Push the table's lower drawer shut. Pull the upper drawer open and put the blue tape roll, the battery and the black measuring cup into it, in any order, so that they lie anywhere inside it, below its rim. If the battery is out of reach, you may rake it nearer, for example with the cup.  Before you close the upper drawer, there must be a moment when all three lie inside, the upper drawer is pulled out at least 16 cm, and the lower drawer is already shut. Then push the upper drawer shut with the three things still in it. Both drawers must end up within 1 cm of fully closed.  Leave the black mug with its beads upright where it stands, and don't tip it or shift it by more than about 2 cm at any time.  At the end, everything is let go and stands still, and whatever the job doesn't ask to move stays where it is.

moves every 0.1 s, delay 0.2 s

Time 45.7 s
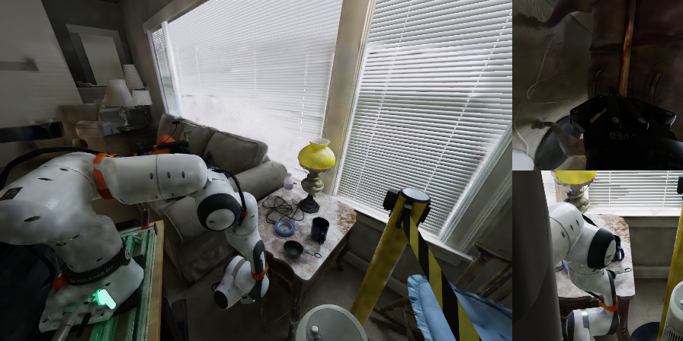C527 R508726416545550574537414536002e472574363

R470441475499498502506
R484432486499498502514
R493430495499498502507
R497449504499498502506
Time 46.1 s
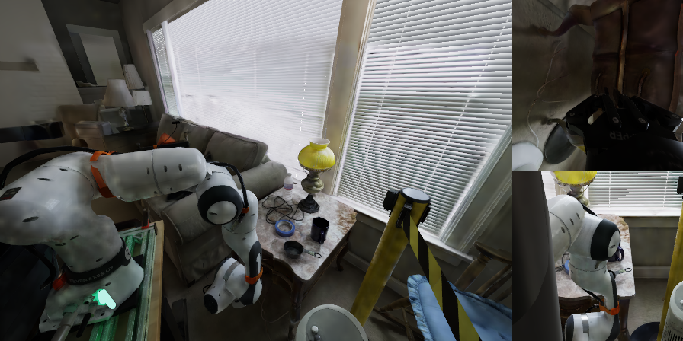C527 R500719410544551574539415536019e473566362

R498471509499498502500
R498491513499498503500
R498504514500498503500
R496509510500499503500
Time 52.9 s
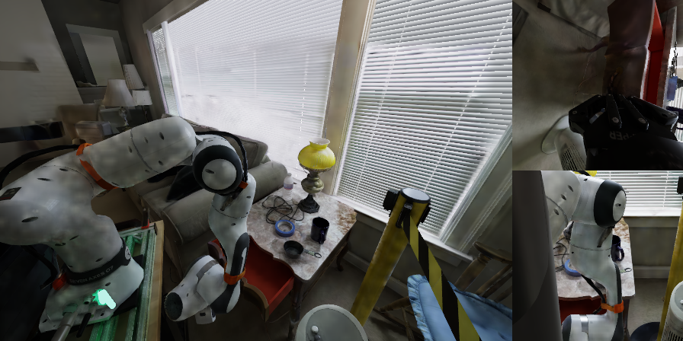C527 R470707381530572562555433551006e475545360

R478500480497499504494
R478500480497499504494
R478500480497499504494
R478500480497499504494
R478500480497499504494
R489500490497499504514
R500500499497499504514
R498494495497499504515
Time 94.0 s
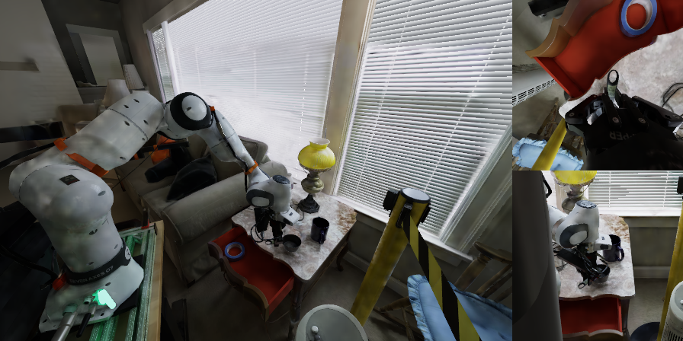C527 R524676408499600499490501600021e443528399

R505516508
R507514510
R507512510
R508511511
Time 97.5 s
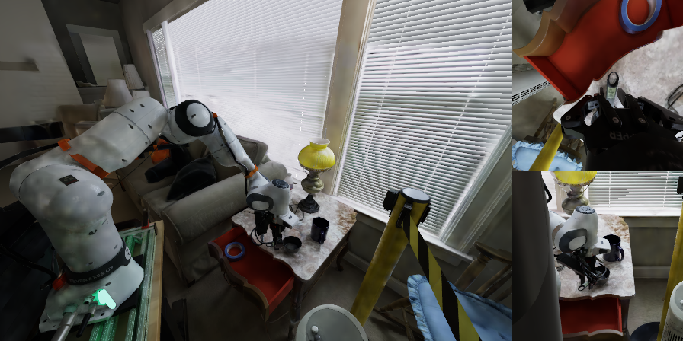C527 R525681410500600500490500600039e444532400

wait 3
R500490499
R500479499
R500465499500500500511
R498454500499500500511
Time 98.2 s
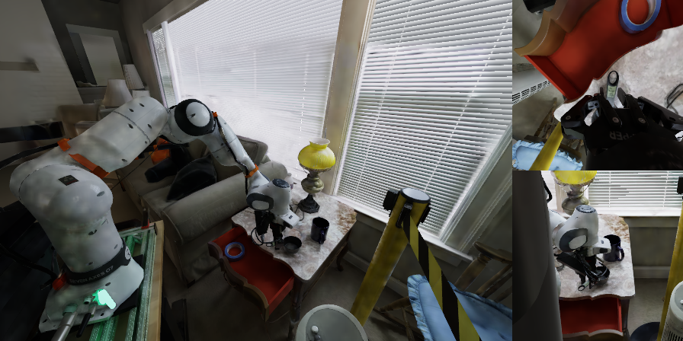C527 R526680409500600500490500600039e444531400

R496453501499500501513
R493456502
R492468501499501501505
R493478500
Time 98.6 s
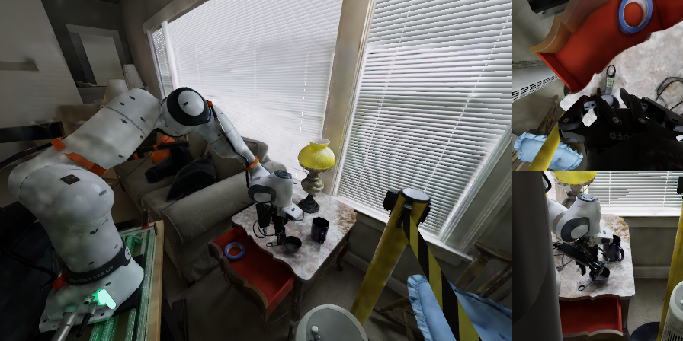C527 R527668409500600501489499599052e442524399

R494487499
R495492499498502500500
R497496500498502499500
R498497501498502499500
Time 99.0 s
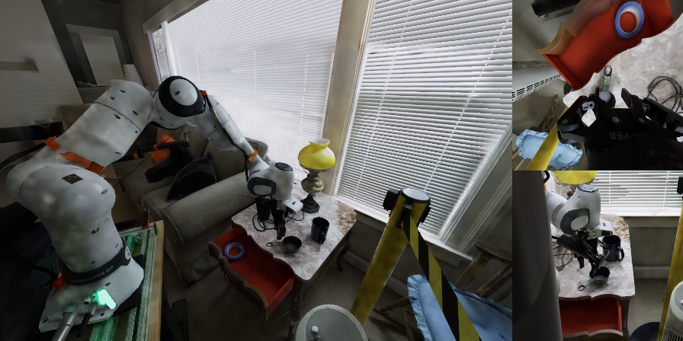C527 R526661409499600502489498599055e439518397

R499498502498502499500
R500498502498502499500
R500497502498502499500
R500498502
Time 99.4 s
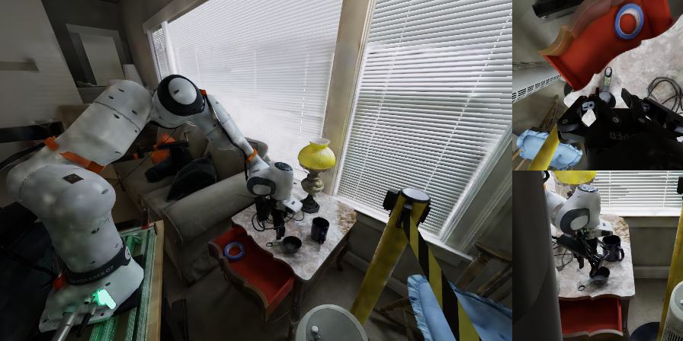C527 R525661409499600501489498599055e439517397

hold
hold
hold
R501501498
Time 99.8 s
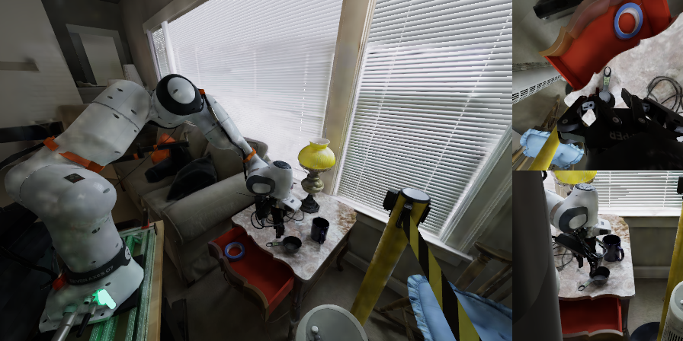C527 R525660410500600500490500600055e438517398

R501501499
hold
hold
R500502500e500501500
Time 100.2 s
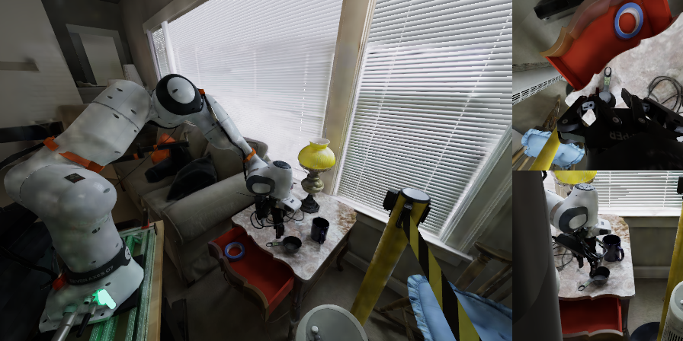C527 R525660409500600500491500600055e438517398

R498503499498498500500e500502502
R495506497496496501500e498504504
R491510495493493501500e496507506
R487514492490491502500e494510509
R483518490487488502500e491514512
R481521487484486502500e489517515
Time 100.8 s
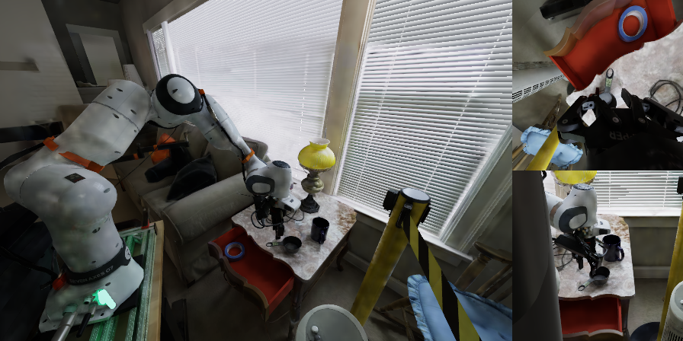C527 R524661408499600496486504599055e437517399

R481523484482483502500e487520517
R481523480480481502500e485522518
R483522477478479501500e483524519
R485520474476477501500e481526520
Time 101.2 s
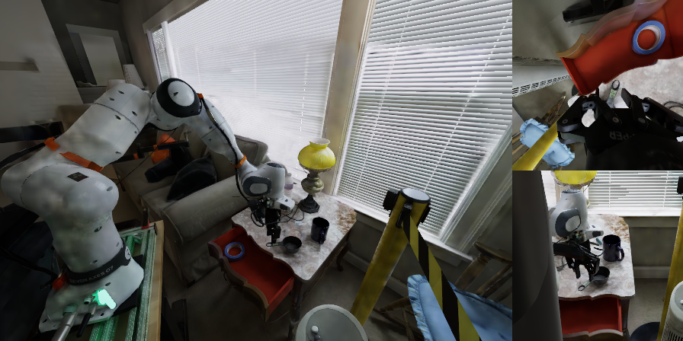C527 R518665404498598480470518594055e434520402

R487517473474475501500e478527521
R490515472473473500500e476529521
R493512472472472500500e474530520
R497509472471471499500e472532520
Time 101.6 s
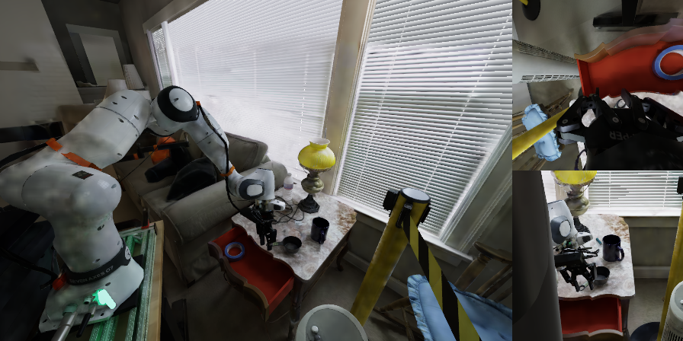C527 R512671397504590457448538576055e429526407

R501506474470469499500e471533519
R505502477470468498500e469534518
R508499480469467497500e467534516
R511496484469466497500e466535515
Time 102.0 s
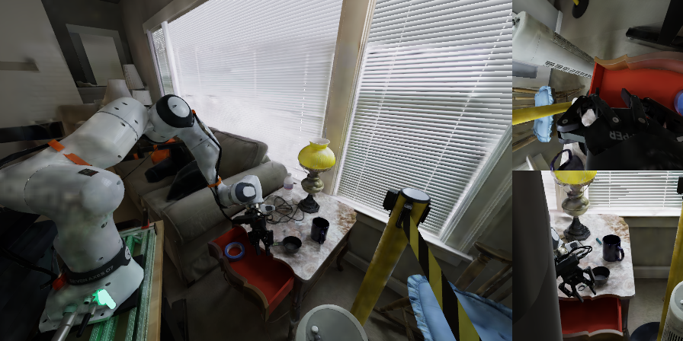C527 R509673389521575437429556543055e422533412

R513494489469466497500e465536513
R516492495470465497500e464536511
R517491500470465496500e464536509
R518490505471465496500e464536507
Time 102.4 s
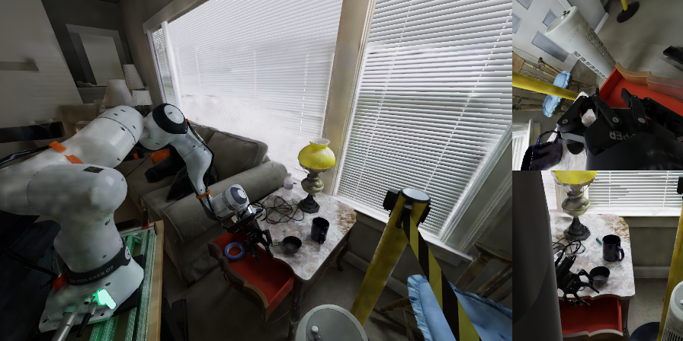C527 R512671384546553429422563496055e413541415

R518490510471465496500e464536505
R517490515472465496500e465535503
R516490520473466496500e465535501
R514491523474467497500e466534499
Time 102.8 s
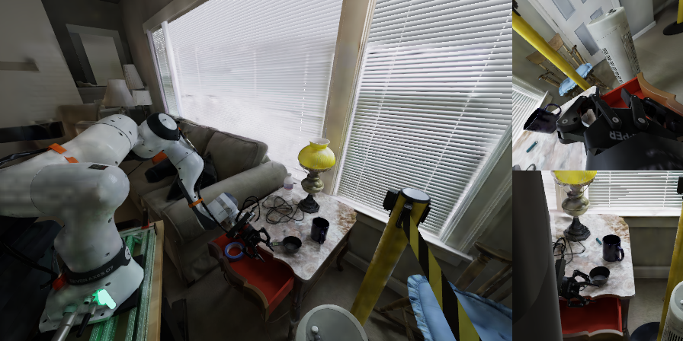C527 R516668385572532439434556451055e403549417

R512493525475468497500e467533498
R510494527476469497500e469532496
R507496527478471497500e471531495
R505498527479473498500e473529494
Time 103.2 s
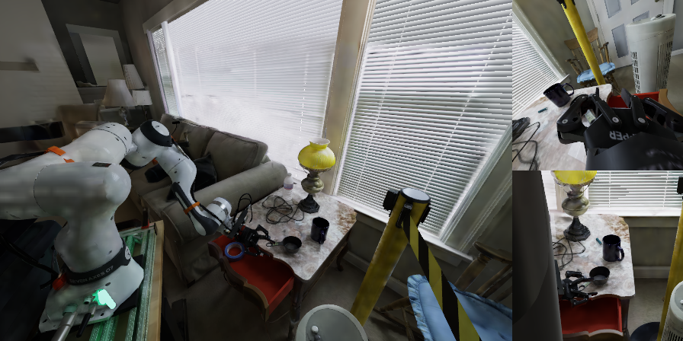C527 R520665392591517461458539418055e394557417

R503499526480475498500e475528493
R502501524482477498500e478526493
R501502521484479498500e480524493
R500502519486482499500e483522493
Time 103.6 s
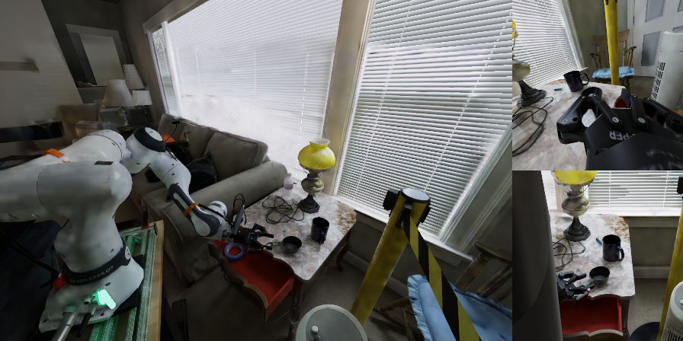C527 R521663401598511485483520403055e387563416

R500503515488484499500e485519493
R500502513490487499500e488517494
R500503509492490499500e490514495
R500502505495494499500e493511496
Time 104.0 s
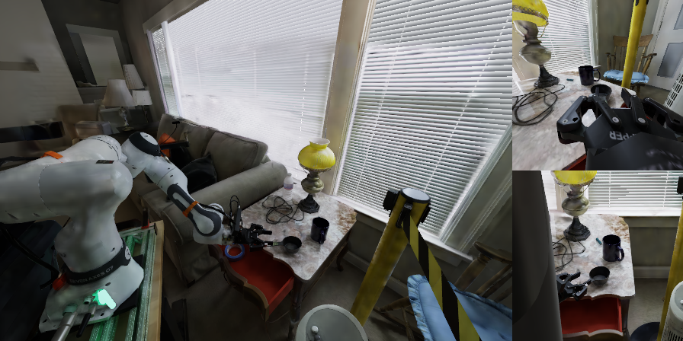C527 R521664407600510502502505400055e382567415

R500502502497496499500e496509497
R501502500
R501502499
R501502498
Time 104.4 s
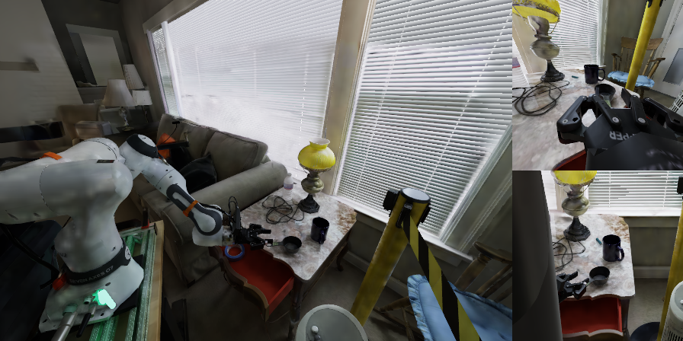C527 R520664409599510508508500400055e380569414

R501502498
R501502498
R500502499
hold
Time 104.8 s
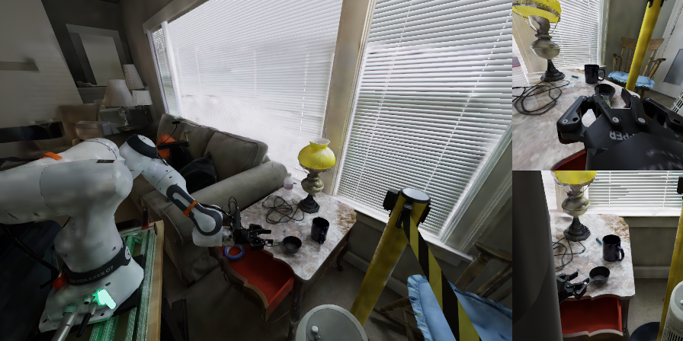C527 R521664409599509509509499400055e380570414

hold
hold
hold
hold
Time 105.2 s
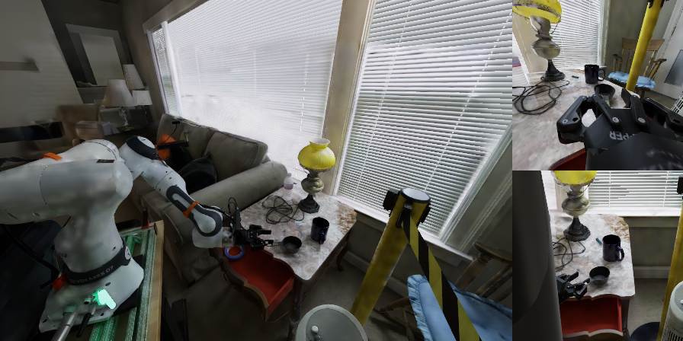C527 R521664409599509510510499400055e380571413

hold
R504510501
R508518501
R508519500e528500505
R511522497e536498507
R512522496
R513519497500502501500
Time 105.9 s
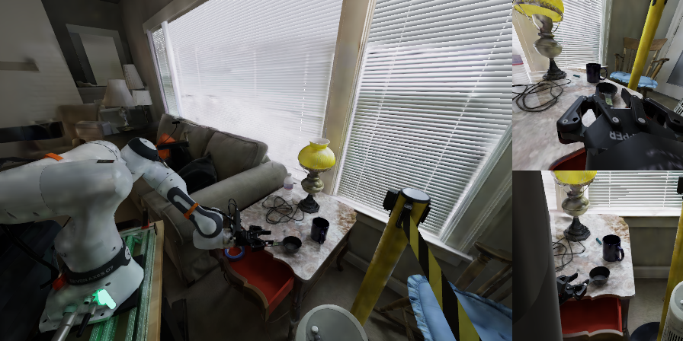C527 R521667410599508511512499401055e382572413

R511516499e538490506
R508513500e537487506
R507513498
R507510498499503502500
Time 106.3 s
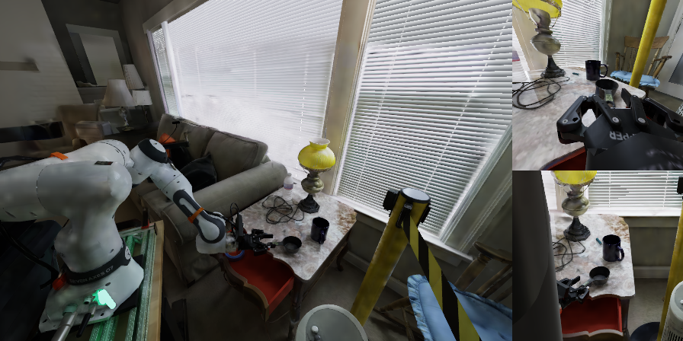C527 R524672410599508512513500401055e389573414

R506508500499503502500e534483504
R504505500499502501500e533480505
R503505498499503501500
R504503496498504502500
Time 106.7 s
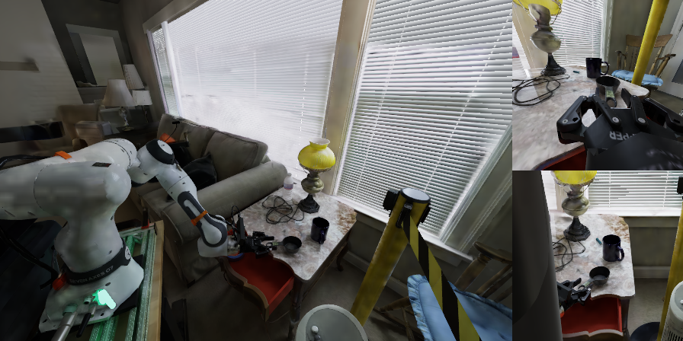C527 R525675410599507514514501401055e395573415

R504501497498504502500e524482503
R503500498497504501500e520484502
R502500497497504501500
R501500497497504501500
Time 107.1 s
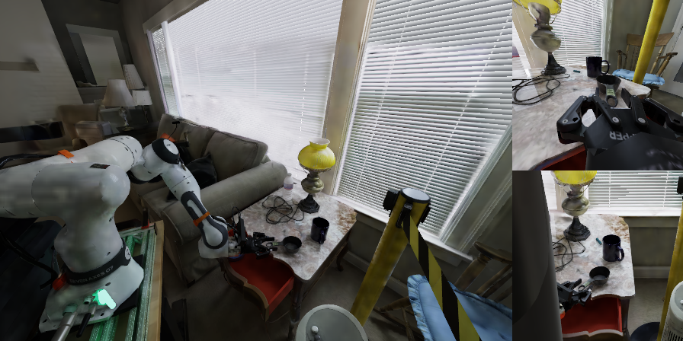C527 R526677410599507514514502401055e400571415

R501499496498503502500
R501499496498503502500
R501499496498503501500
R501498496498503501500
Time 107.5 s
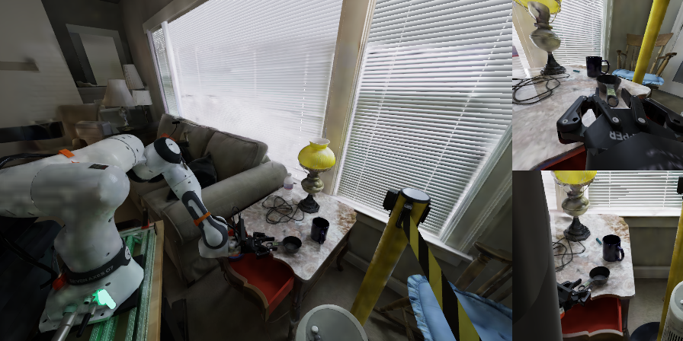C527 R526677410599508514514501401055e402569416

R500499497
R499499498
R498500498
R498501498
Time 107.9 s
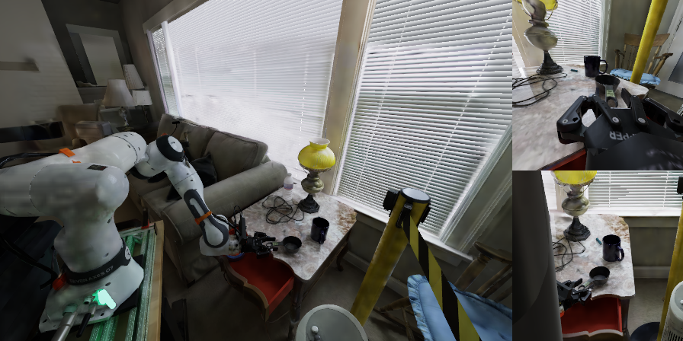C527 R527676410599509511511500401055e405567416

R498501499
hold
hold
hold
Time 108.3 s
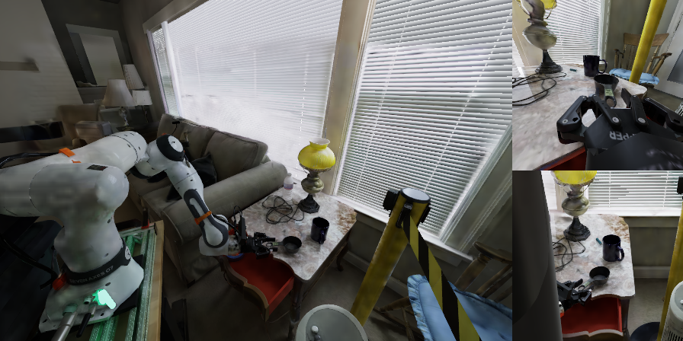C527 R526677409599509510510499401055e405567416

hold
hold
hold
hold
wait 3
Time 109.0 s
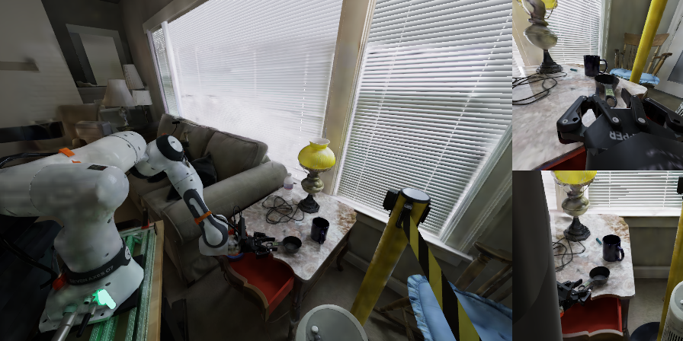C527 R526677409599509510511499401055e405567416

hold
hold
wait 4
R500501500501500500460
R500501500501500500460
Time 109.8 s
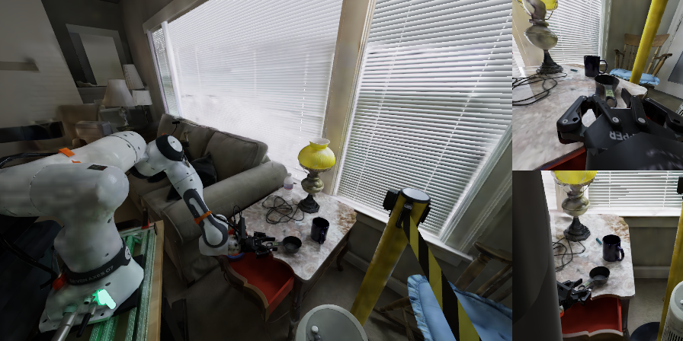C527 R526676409599509511511499401055e404567416

R500501500501500500460
R501501500500500500460
R501501500500500500467
R501501500500500500477
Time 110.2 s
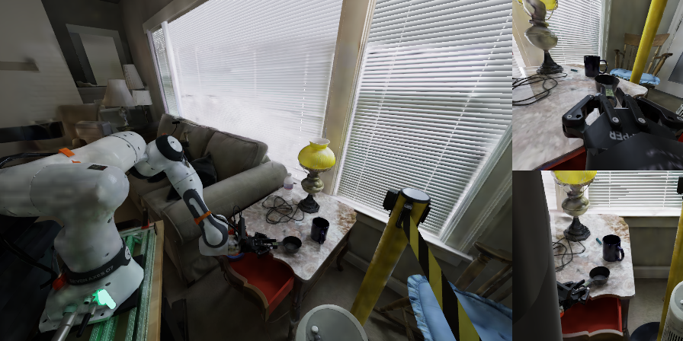C527 R526676409599509511511500401028e404567416

R500501500500500500480
R500500500500500500480
R500500501500500500480
R500500501
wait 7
R499488501504501501490
R497476501507502503490
R495462503513503505490
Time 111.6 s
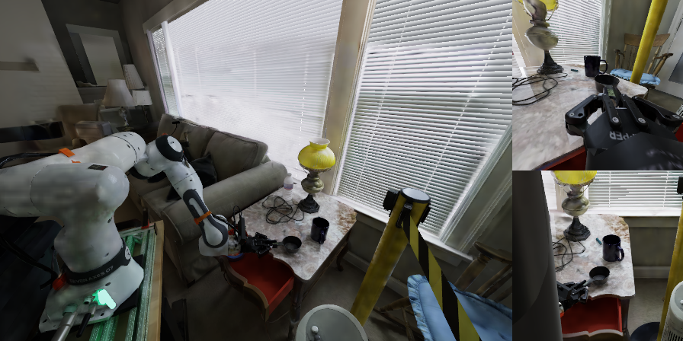C527 R526676409599509511511500401021e404567416

R491451505518505507490e497437506
R490456508522506508490e502436504
R491465509524507509490
R492475509525507509490
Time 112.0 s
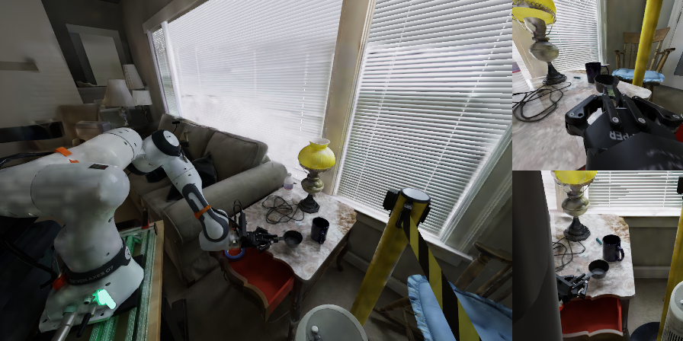C527 R527668412599509511510513401021e402561417

R495483509526507509490
R497487508526507509490
R499489508526506508490
R500489509526506508490
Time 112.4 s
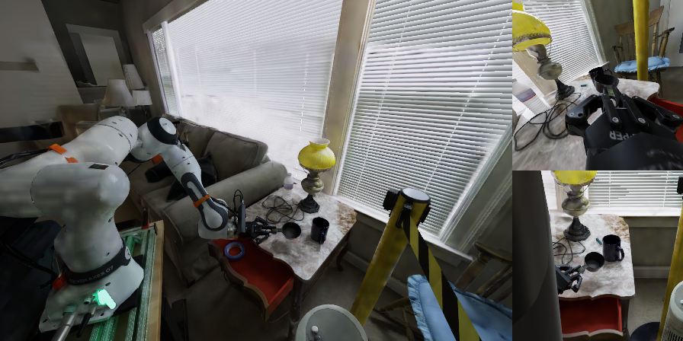C527 R525661417599512509504539408021e402550418

R500489510526506508490
R499490512527507509490
R499490513527507509490
R499490514527506509490
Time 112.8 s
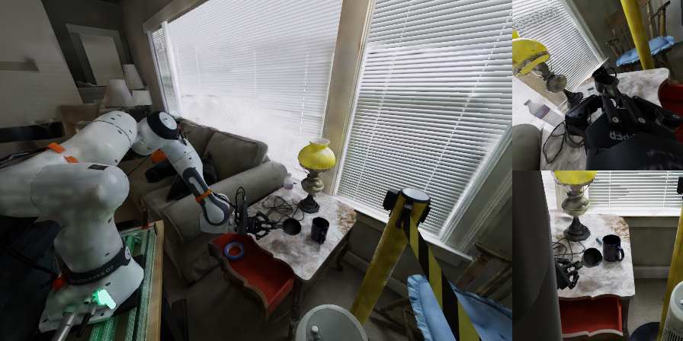C527 R526658421598515509498562421021e404545417

R500489515527506509490
R500490515526506508490
R501490516526506508490
R503492517526506508490
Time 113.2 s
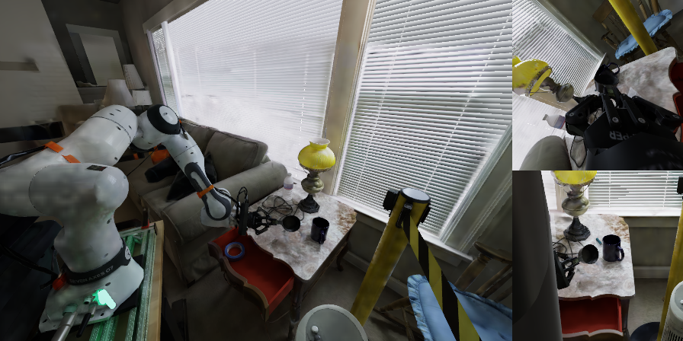C527 R526656425598518509490580441020e407539416

R506493518527506508490
R511494518526507508490
R514495519526508508490
R517497519526508508490
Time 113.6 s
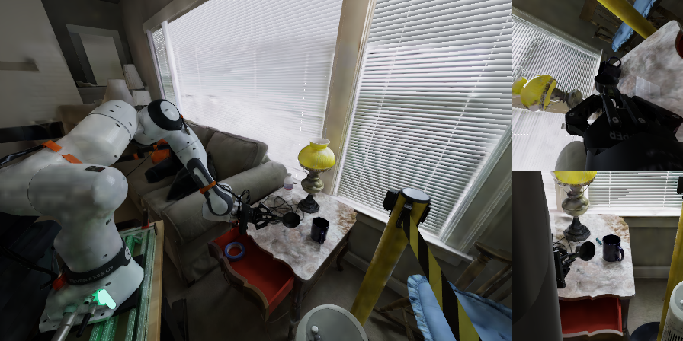C527 R527653430597521509483592465020e410535415

R519498520526508508490
R520499520526508508490
R521499521526508508490
R521499522526508507490
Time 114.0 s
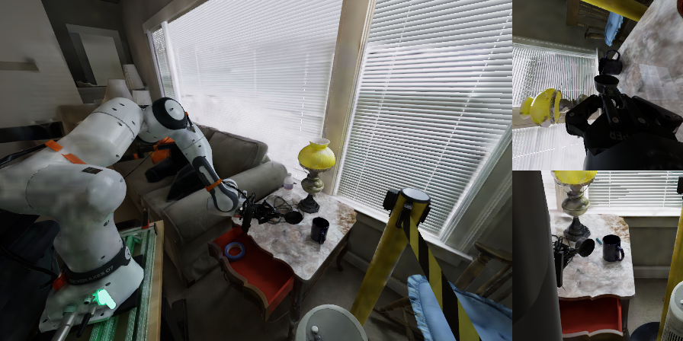C527 R532653435597525507476597492020e416533413

R521498522526508507490e526497491
R521499522525508507490
R521499522525508507490
R521500521525509507490
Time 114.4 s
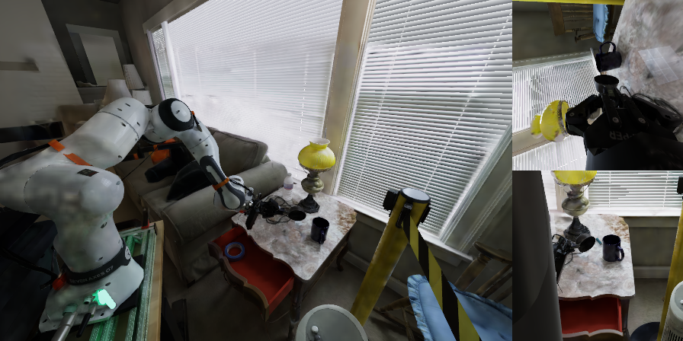C527 R538653441596528507471594520020e423533412

R522502520526509507490
R522502519526509507490
R523503519525509506490
R523504520525509506490
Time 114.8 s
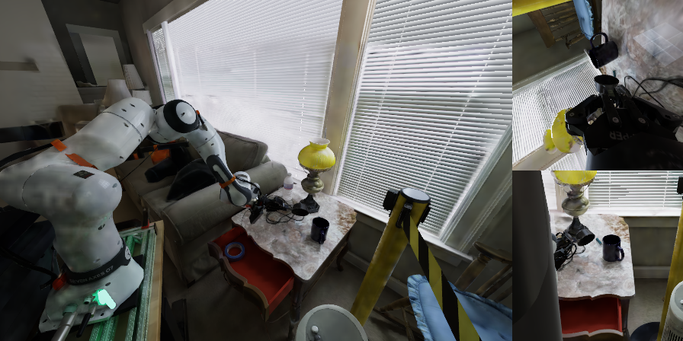C527 R543652447595532507468583546020e428533410

R524505520525509506490
R527508518523509506490
R531509516522509506490
R535511514520509506490
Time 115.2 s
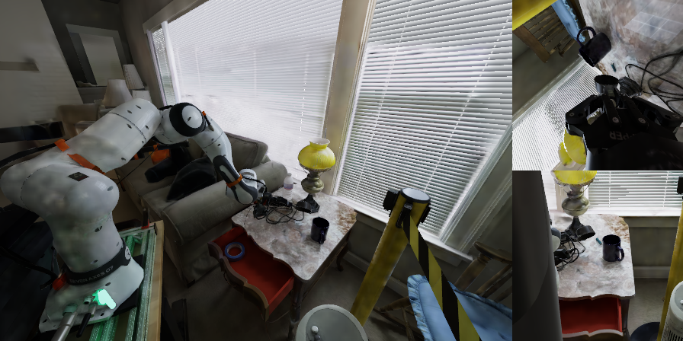C527 R549651452593535508469567568020e434535407

R538512513519509506490
R541514511518508506490
R542514511517508505490
R542515510516508505490
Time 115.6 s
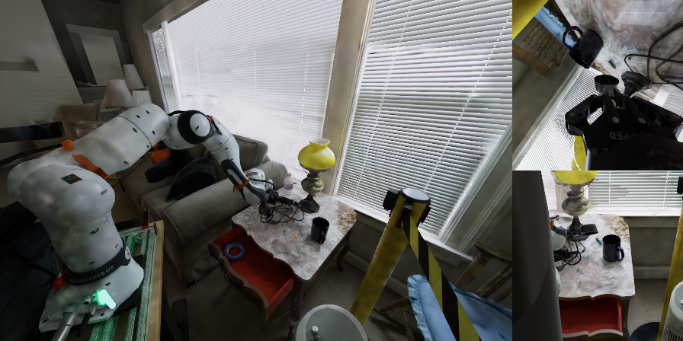C527 R558653456592538507473550582020e441540404

R540514510514507505490
R532512509511505504490
R528510509509504503490
R524509508506503502490
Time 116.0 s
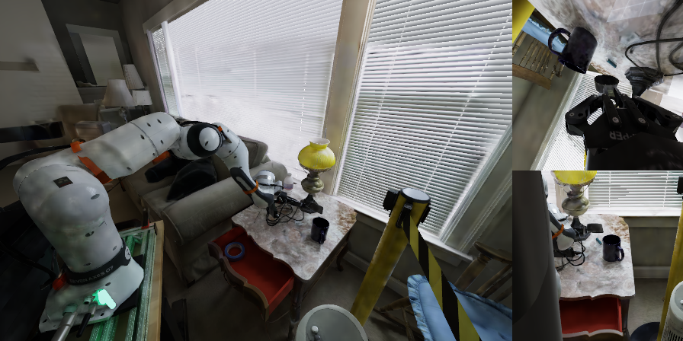C527 R568656457591541505479535591020e449548399

R521507508505502502490
R519506506504501502490
R517505505503501502490
R516504503
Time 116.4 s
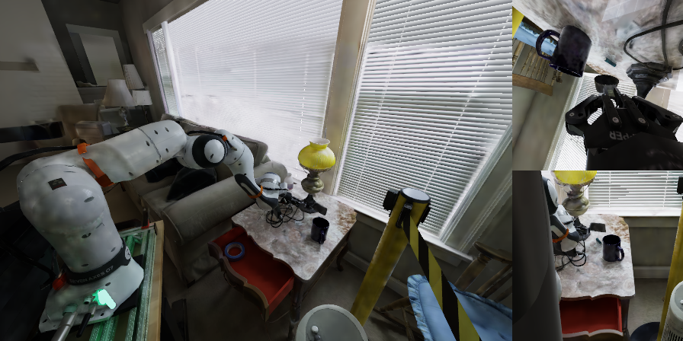C527 R574658459590542505482526595020e453555396

R515504503502501502490
R514504503
R513503502501501502490
R511502501
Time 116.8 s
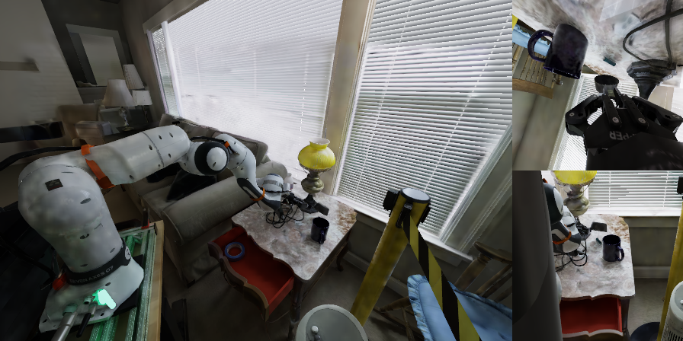C527 R577659460590543506483522596020e455559394

R509502500
R507501500
R506501500
R505501500
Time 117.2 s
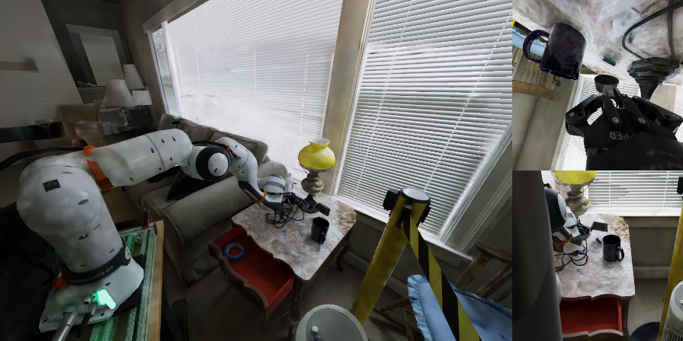C527 R579659460590543505484520597020e456562392

R505500499
R505500498
R504500498
hold
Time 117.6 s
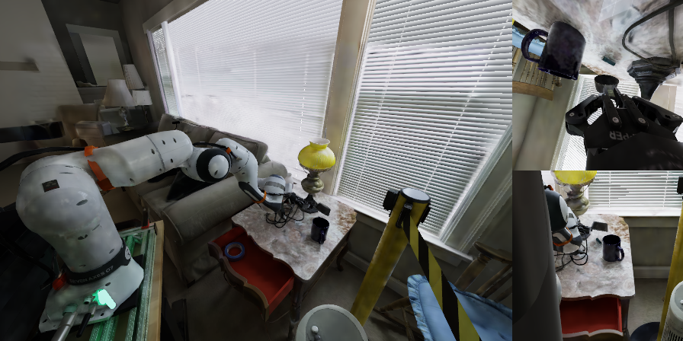C527 R579659460590544505484521597020e457563392

hold
R498501502
R498501502
hold
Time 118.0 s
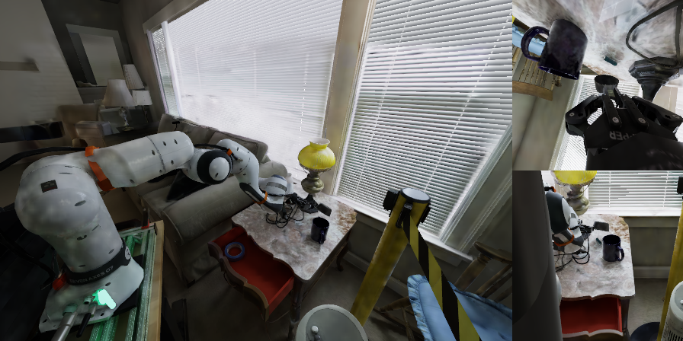C527 R581660460589545505484522596020e457564391

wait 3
R499506499
R499513499
R499513499
R500515499
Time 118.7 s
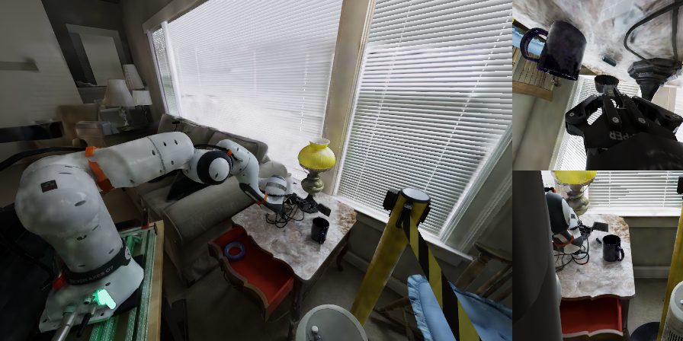C527 R580660460589545505483522596020e457564391

R501513499
R503512499
R503510498
R503510498
